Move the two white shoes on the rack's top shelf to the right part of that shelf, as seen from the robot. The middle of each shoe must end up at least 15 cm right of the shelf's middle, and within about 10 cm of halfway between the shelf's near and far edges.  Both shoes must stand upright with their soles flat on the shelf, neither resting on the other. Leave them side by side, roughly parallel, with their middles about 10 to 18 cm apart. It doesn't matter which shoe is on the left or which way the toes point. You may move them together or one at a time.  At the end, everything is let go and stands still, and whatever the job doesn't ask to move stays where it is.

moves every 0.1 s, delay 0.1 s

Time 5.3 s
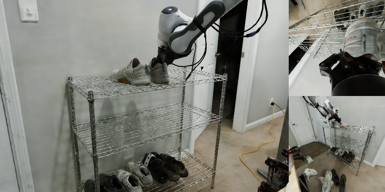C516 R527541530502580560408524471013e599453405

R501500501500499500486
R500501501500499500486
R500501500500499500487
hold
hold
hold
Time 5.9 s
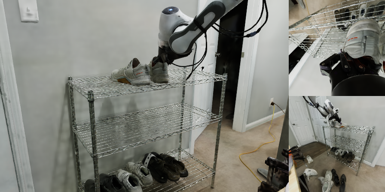C516 R527540530501579561408524470013e599453405

hold
R500494499
R500487498
R502476500
R505465502
R507461504
R510461503
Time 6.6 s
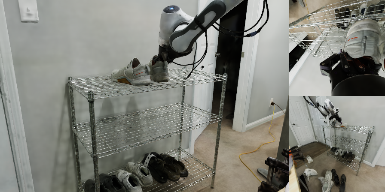C516 R528538532500579561408524469013e600453405

R508470499
R505479496497502500490
R502486493497502500490
R500489492497501500490
R500489493
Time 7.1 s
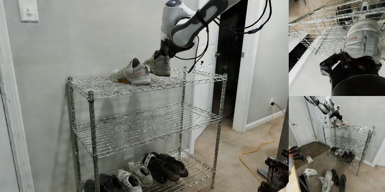C516 R530532534500579562408525469013e602451405

R501489493
R501489494
R501490495
R501494496
R501499497
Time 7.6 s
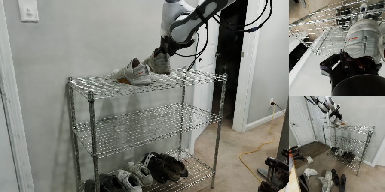C516 R530528533500580560408524469013e602450404

R501503498
R501504498
R500504498
R500502499
hold
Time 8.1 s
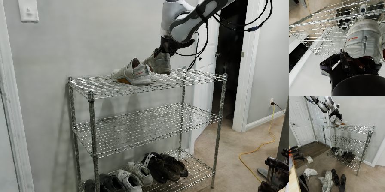C516 R530529532501580560408524469013e602450404

hold
hold
hold
hold
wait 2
R507499505
